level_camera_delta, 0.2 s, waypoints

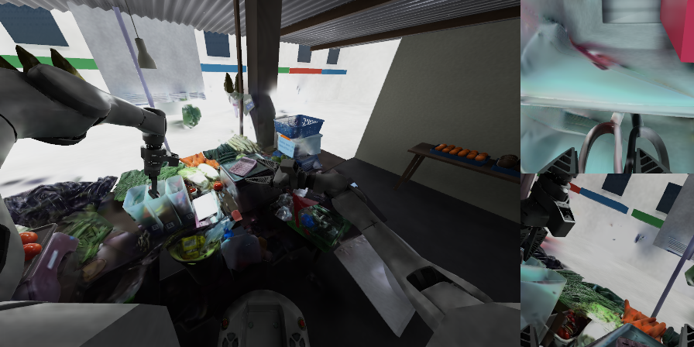R -30 351 561, -88 9 47, 39 -41 82, 104. L -524 462 561, -36 93 -2, 48 16 -86, 41. Base. Camera 722, 0 55 83, 100 0 0

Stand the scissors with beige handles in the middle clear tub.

R500500500500500500501 L500509501499500499494 B500500500
